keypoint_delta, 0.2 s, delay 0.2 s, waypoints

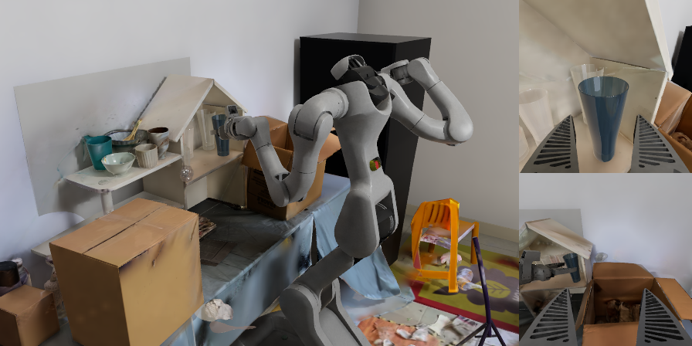R 268 391 2000, -77 37 52, 56 2 83, 118. L -153 550 2026, -29 29 91, 95 -4 32, 105. Camera 956, 0 34 94, 100 0 0

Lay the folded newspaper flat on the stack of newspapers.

L511490463504502502496502499
